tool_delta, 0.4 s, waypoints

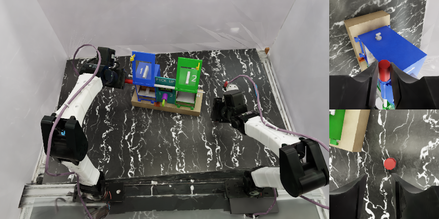R 213 883 496, -17 72 67, 98 18 5, 42. L -191 768 604, 3 83 55, 17 -55 82, 18. Camera 967, -2 86 51, 100 3 0

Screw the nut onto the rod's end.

R491509503474495497501 L500500500500500500496
